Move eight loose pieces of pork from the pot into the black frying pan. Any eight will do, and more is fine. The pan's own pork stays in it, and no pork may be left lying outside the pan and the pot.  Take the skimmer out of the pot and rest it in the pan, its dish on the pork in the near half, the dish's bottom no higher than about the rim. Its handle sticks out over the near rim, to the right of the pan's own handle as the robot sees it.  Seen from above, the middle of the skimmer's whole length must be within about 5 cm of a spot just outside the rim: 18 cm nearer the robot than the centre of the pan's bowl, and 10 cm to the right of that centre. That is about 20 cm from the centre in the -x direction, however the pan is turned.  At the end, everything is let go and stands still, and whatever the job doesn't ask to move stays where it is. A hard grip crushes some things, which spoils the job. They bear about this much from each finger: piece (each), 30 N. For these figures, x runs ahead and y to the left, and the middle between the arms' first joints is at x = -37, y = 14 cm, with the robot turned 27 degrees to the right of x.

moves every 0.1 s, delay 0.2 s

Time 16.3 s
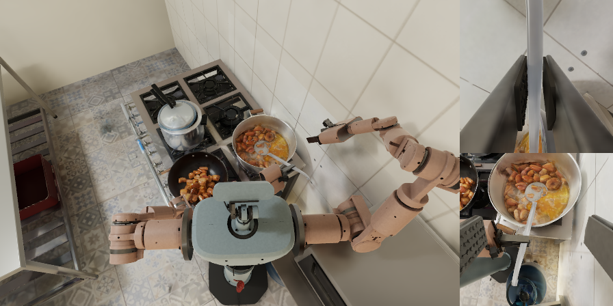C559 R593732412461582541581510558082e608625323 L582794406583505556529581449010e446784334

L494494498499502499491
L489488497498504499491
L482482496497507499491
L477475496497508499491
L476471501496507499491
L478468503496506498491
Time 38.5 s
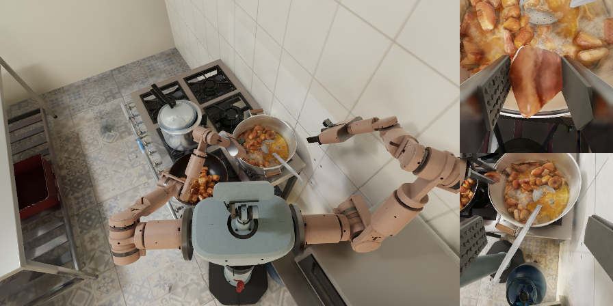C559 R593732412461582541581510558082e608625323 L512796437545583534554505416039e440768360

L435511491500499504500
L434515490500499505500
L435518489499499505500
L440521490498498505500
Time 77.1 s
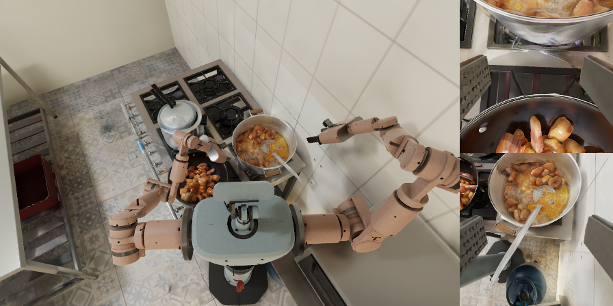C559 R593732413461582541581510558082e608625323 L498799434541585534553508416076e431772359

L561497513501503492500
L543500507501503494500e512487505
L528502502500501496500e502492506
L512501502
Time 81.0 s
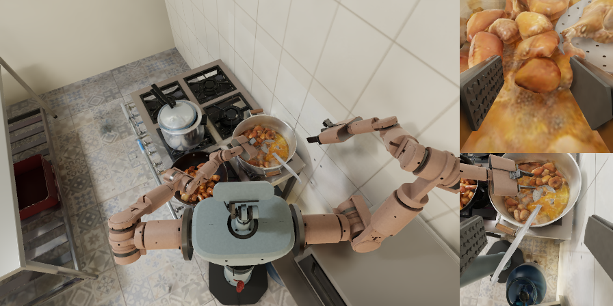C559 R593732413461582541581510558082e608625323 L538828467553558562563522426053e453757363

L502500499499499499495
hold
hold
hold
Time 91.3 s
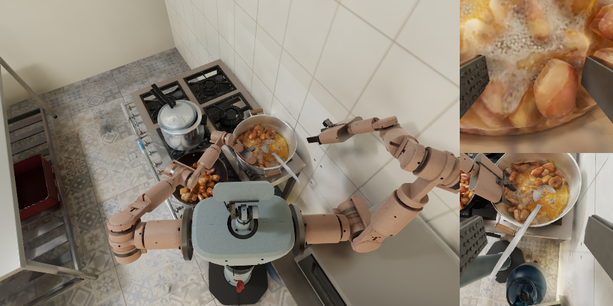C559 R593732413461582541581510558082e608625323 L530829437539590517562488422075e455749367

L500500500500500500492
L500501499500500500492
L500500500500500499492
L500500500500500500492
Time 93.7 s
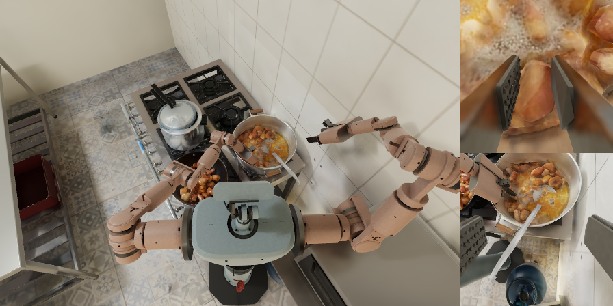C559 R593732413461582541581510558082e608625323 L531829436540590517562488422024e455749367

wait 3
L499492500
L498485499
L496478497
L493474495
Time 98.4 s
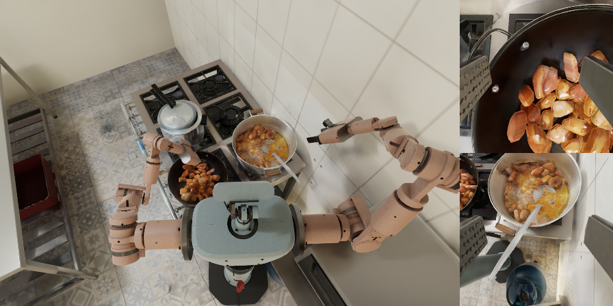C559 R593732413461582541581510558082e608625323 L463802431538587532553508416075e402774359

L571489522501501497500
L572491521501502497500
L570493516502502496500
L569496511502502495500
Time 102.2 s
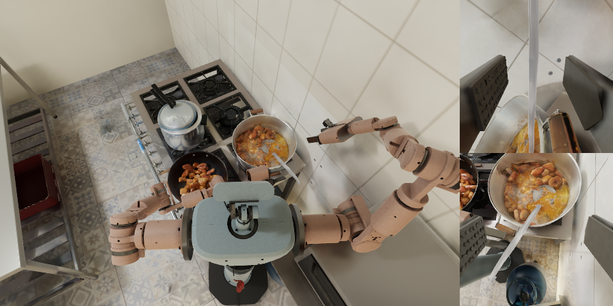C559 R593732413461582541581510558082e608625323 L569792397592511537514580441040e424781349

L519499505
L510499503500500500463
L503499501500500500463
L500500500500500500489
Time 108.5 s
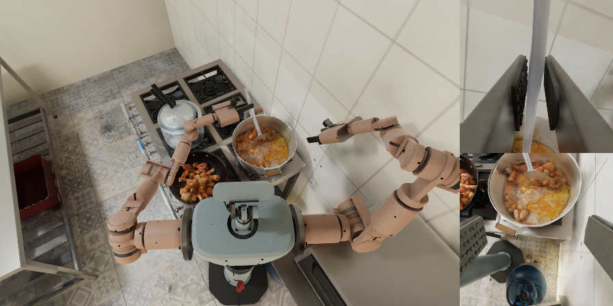C559 R593732413461582541581510558082e608625323 L529743468595497532531473409014e429754374

L511503493495504502487
L504503497495502500490
L501496499495501500490
L500488500495500500490
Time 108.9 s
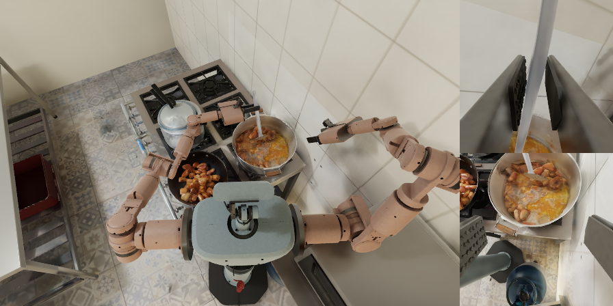C559 R593732413461582541581510558082e608625323 L534743465597501525525473407015e432746378

L500482503495500500490
L499478506
L504485502498499500491
L511494496498499501491
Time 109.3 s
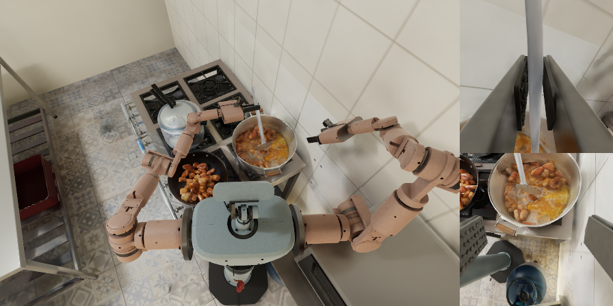C559 R593732413461582541581510558082e608625323 L534741465597505524524465409010e432744378

L521502486494498503491
L528505480491497504491
L529507477493498503491
L527508476493498503491
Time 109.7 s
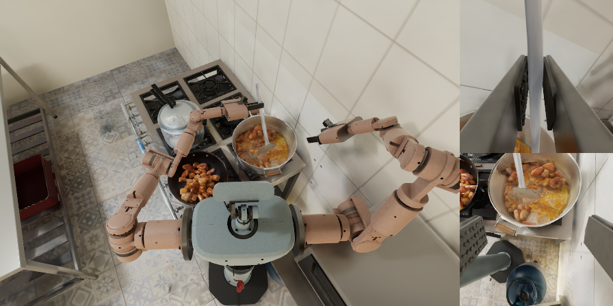C559 R593732413461582541581510558082e608625323 L542739462596510527528457414010e432745378

L519507481495498502491
L512504487498499501491
L506502494
L502500499
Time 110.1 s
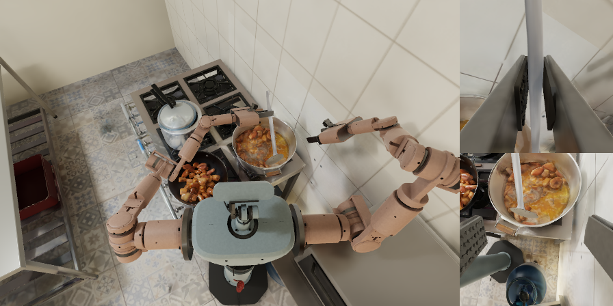C559 R593732413461582541581510558082e608625323 L551743454595515528531450419010e433749376

hold
hold
hold
hold
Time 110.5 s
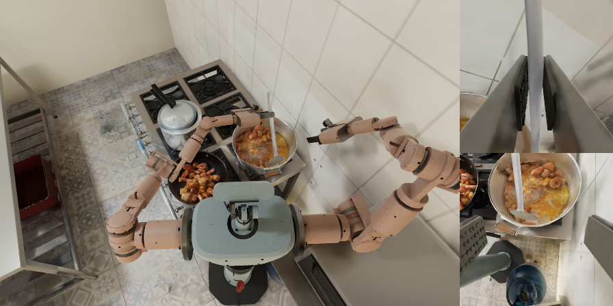C559 R593732413461582541581510558082e608625323 L551743454595515528532450419010e434750375

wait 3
L501507499499500501491
L501515498
L501516499
L500514500
L498511502
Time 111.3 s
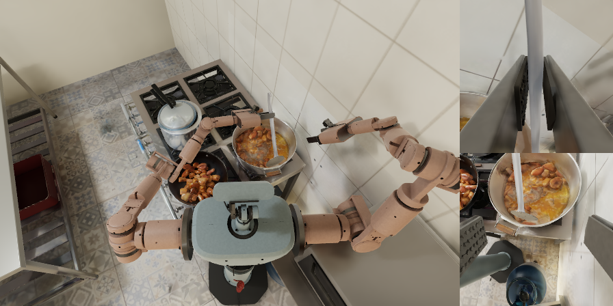C559 R593732413461582541581510558082e608625323 L552745453595516528532451419010e434750375

L497510504
L493507508
L489503512
L482501515500495500491
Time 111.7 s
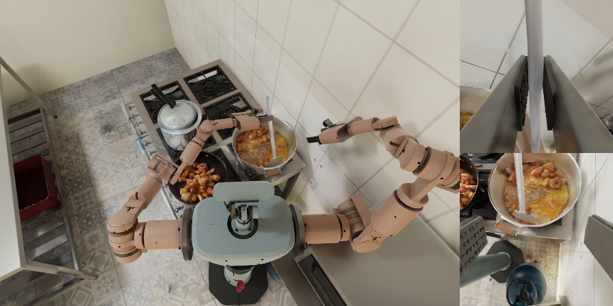C559 R593732413461582541581510558082e608625323 L551751454595516528532449420010e434752374

L476500517500491500491
L472501516501489501491
L470503513501488501491
L469503510502487501491
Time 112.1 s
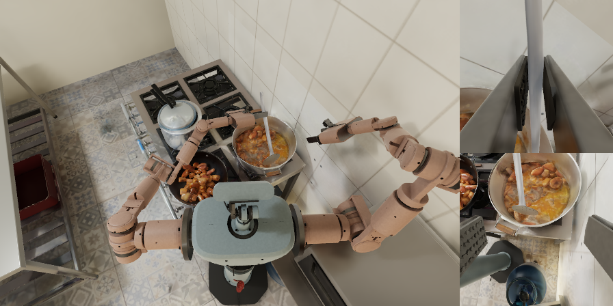C559 R593732413461582541581510558082e608625323 L543750460592515536538449423010e429755373

L469503508501486501491e483525486
L470502504502488501491e523541464
L472503502503489501491
L473504499502489499491
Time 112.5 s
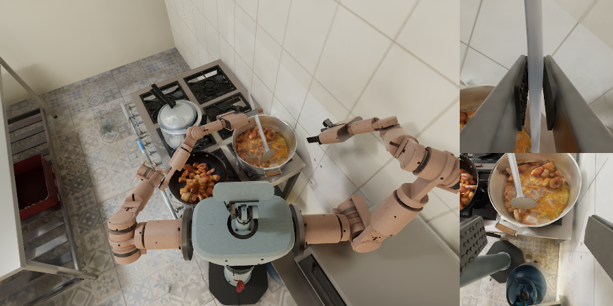C559 R593732413461582541581510558082e608625323 L530749464584515553552447433010e422764368

L475505494502490498491e528527460
L475504492503491498491e521523462
L476504490504492498491
L477503487504492499491
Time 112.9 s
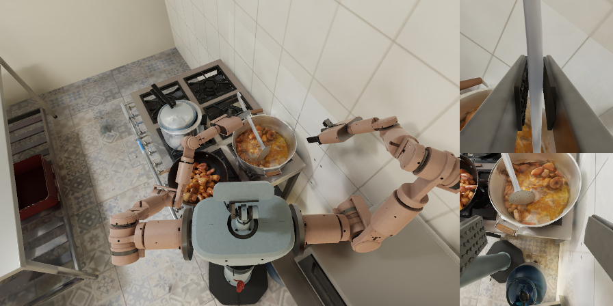C559 R593732413461582541581510558082e608625323 L520749462575511565560447440010e436777352

L478504486504492499491e517516462
L481504487504493499491e522511463
L485504487504495500491
L492504493502497501491
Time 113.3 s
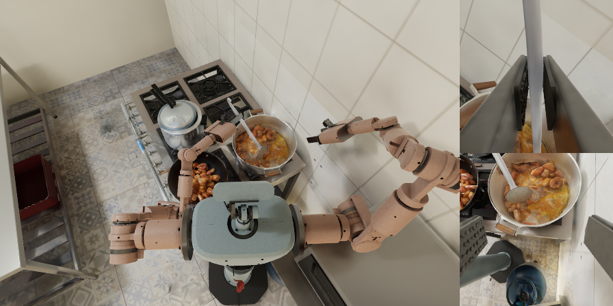C559 R593732413461582541581510558082e608625323 L510749455567504574564447445011e441785338

L498503498e507500493
L501495499e513495497
L502488499
L503479499
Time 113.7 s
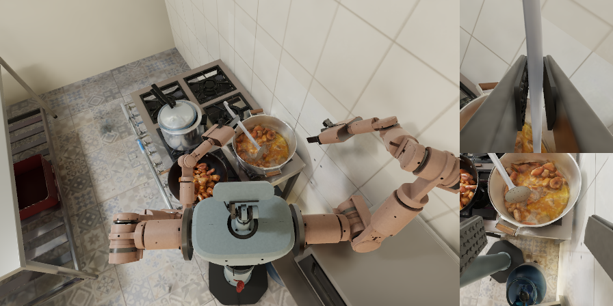C559 R593732413461582541581510558082e608625323 L508749454565503576566447446011e445786332

L503474499
L505480505501501500491e518486509
L507489510e514487510
L511495524498504501491
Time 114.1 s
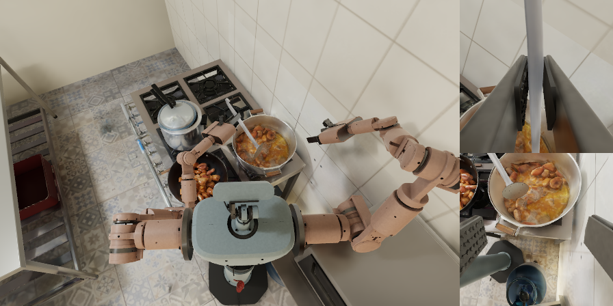C559 R593732413461582541581510558082e608625323 L509741454565504576568451445010e450781337

L515497538497508503491
L516494548497509503491
L517494553497510503491
L517495551497510503491
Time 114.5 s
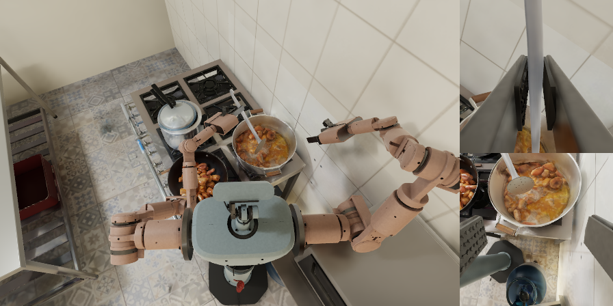C559 R593732413461582541581510558082e608625323 L515741468572509569563450441010e450771351

L516495548496509503491
L511495534497506502491e481454540
L506493521499503501491e483467526
L502498510
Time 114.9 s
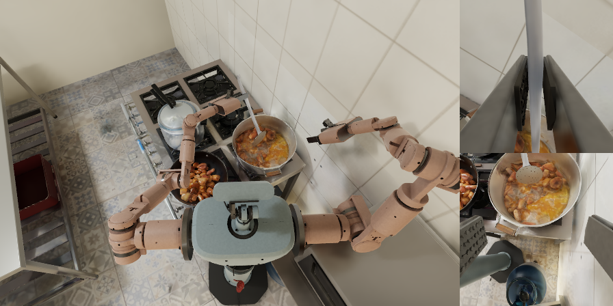C559 R593732413461582541581510558082e608625323 L521740487579515559557449436010e443753371

L500499503
hold
hold
hold
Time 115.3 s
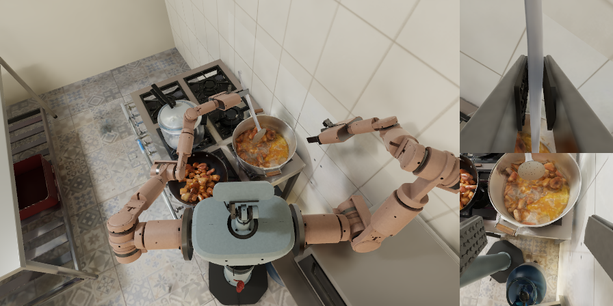C559 R593732413461582541581510558082e608625323 L521741490580516558557450435010e440747375

L506497495502502502491
L512493491504503503491
L525487478510506507491
L538484465515509511491
L543487453518511512491e496506497
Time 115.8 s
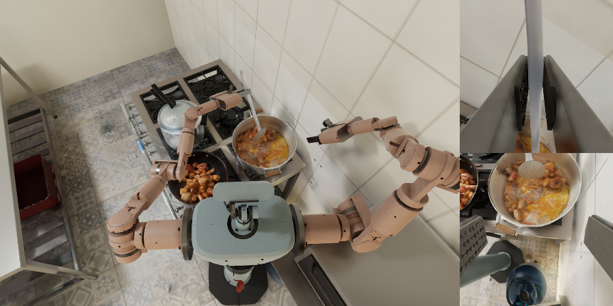C559 R593732413461582541581510558082e608625323 L526737486581516556557458429010e441747375

L543490445520512513491e491509497
L539499439521512513491
L534504436522512512491
L530514434521511510491
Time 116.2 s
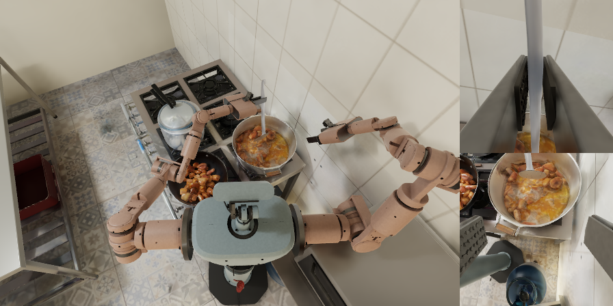C559 R593732413461582541581510558082e608625323 L545732464587518546548491413010e440752372

L525519435521510509491e481524491
L521527435522509508491e475524491
L517533438523508508491
L517538442522506508491
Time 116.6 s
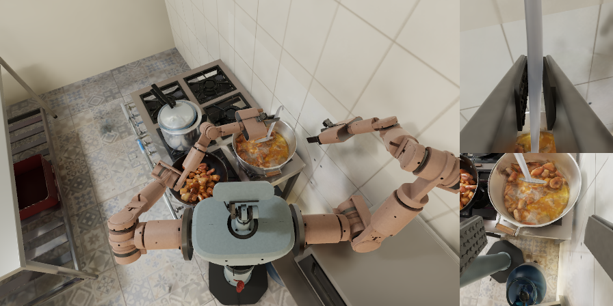C559 R593732413461582541581510558082e608625323 L557738439590518539535521409010e437760367

L517542446522505507491
L522539454518503505491e496520480
L527537461514502504491e505515481
L531536465514502504491
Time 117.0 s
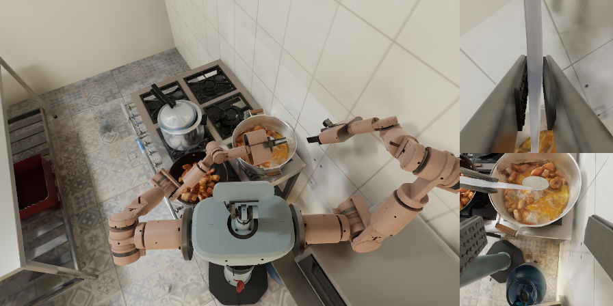C559 R593732413461582541581510558082e608625323 L565753417591517538525551418010e433771359

L534535467512501503491
L525533474509501502491
L516529482508501502491e505506489
L510529488507500502491
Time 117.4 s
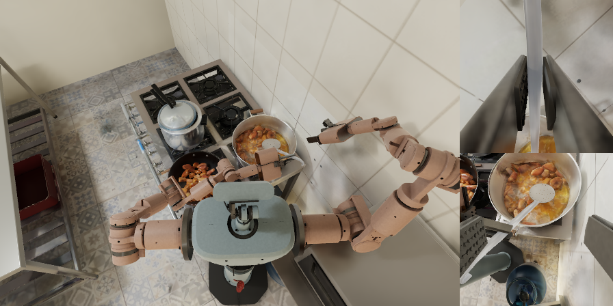C559 R593732413461582541581510558082e608625323 L577768404591515539520566428010e438777351

L507527494506499501491
L506527494505499502491
L505527494506499502491
L500523496507500502491
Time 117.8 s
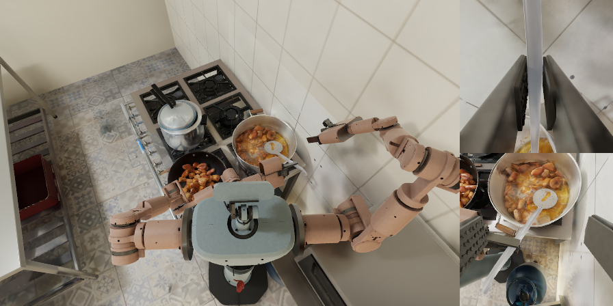C559 R593732413461582541581510558082e608625323 L582782401590514541519573434010e439779346

L496520498507500502491
L494517502505500502491
L493514503505500502491
L495508502503500501491
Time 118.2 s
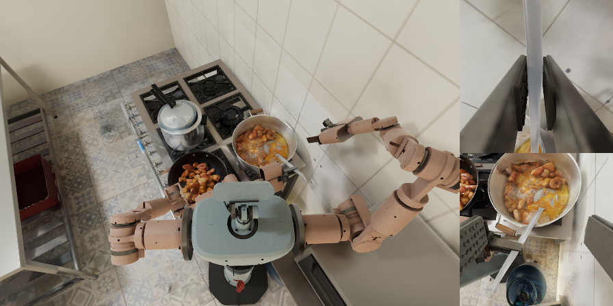C559 R593732413461582541581510558082e608625323 L582787399590511543518578441010e439781344

L498503500
hold
hold
L500501500501500500540
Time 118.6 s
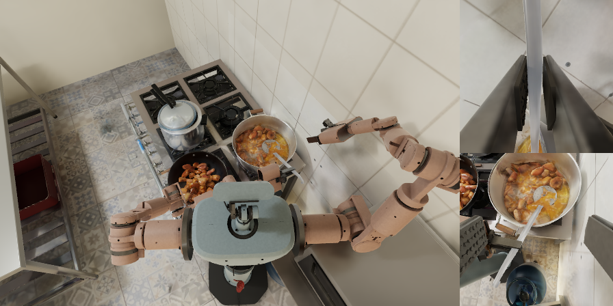C559 R593732413461582541581510558082e608625323 L580790400590511543517581443010e438781344

L500501500501500500540
L500501500500500501540
L500500500500500500523
L500500500500500500509
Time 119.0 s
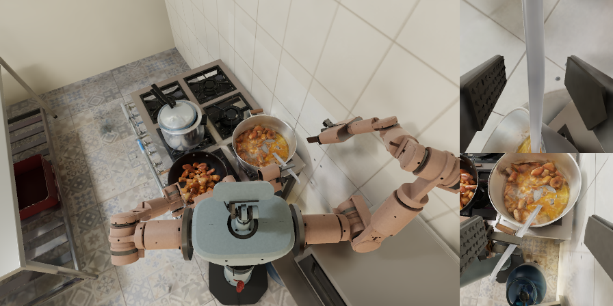C559 R593732413461582541581510558082e608625323 L580791399590512543517581443063e438781344

hold
hold
hold
hold
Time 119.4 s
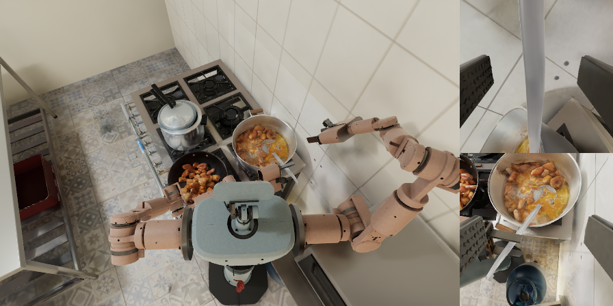C559 R593732413461582541581510558082e608625323 L580791400590512543517581443071e436782344

L493500497500500500505
L485499493500500500505
L475498489
L467496487
L466489494
L467481501
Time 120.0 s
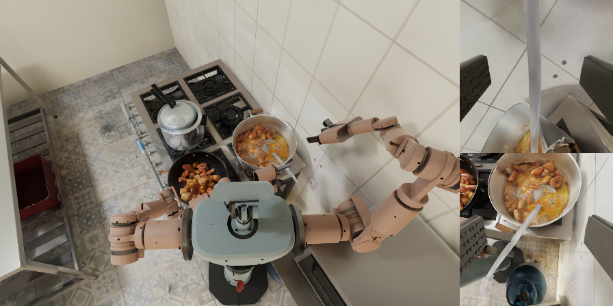C559 R593732413461582541581510558082e608625323 L571789394590511542516581444076e429785341

L471488513496499501500
L475499521493498503500
L474504533484495506500
L471506541475492508500
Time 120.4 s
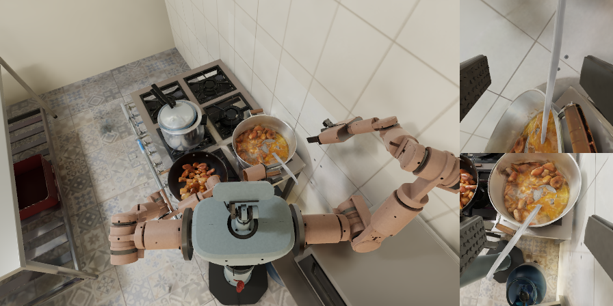C559 R593732413461582541581510558082e608625323 L560785396589514543515579441076e421787340

L472506542473489509500
L474506541473488509500
L474506540475487509500
L472506541477486509500
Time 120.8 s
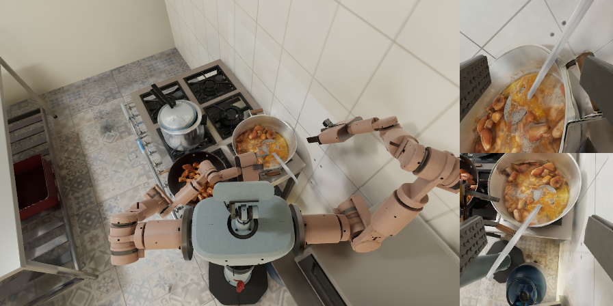C559 R593732413461582541581510558082e608625323 L546789414579544543519550415076e424782348

L472508540478485508500
L472510539479485508500e515469529
L474511537481485508500e516468527
L475510536482485507500
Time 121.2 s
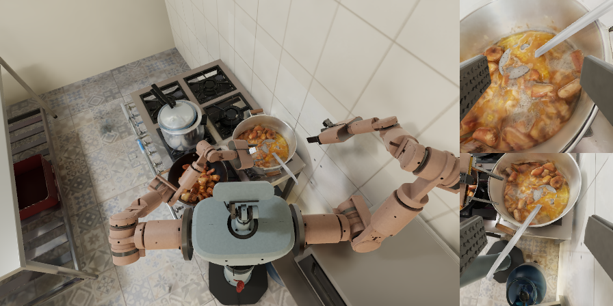C559 R593732413461582541581510558082e608625323 L533795431563567540535521409076e431772359

L484507525488489505500
L490504516493493503500
L496501507497497501500
hold
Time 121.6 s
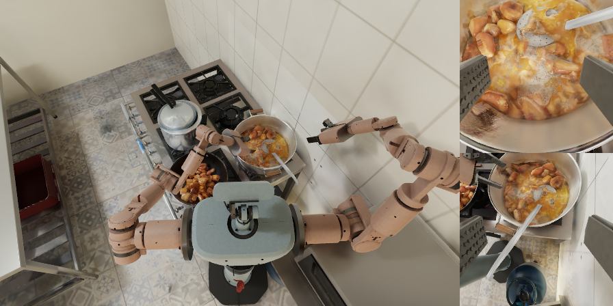C559 R593732413461582541581510558082e608625323 L525798442551578535549506413076e436762366

hold
hold
L505504494497498500496
L511508488495496499500
L521517481493495498500
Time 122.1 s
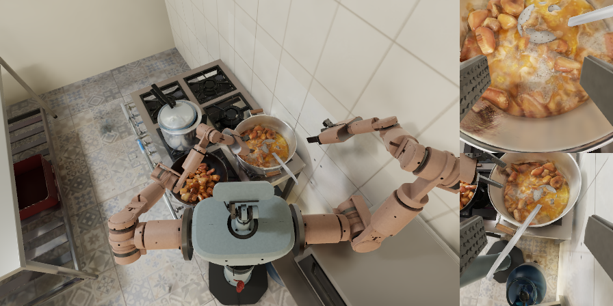C559 R593732413461582541581510558082e608625323 L525799441551579534551504414075e438761366

L528526477490493497500
L528531482492494498500e529505480
L526533489495496499500e528502482
L521529497496498499500
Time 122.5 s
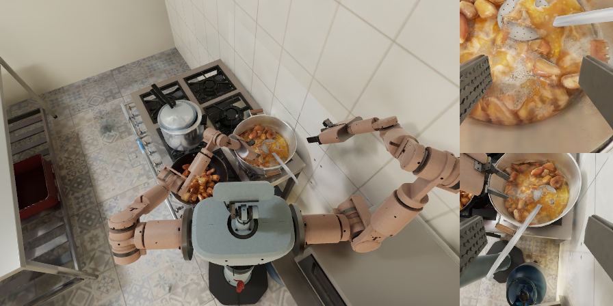C559 R593732413461582541581510558082e608625323 L535808435550581530559493420074e445762363

L515524503
L511523505
L509522506
L506520504
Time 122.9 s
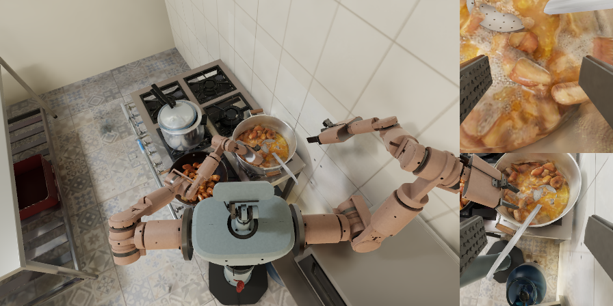C559 R593732413461582541581510558082e608625323 L542820435551582528561490421074e453761360

L504519502
L502516502
L501511502
L501505501
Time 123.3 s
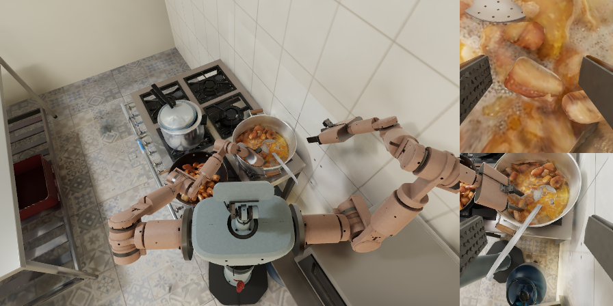C559 R593732413461582541581510558082e608625323 L543828437550582528561489422074e454758361

hold
hold
hold
L500500500500500500495
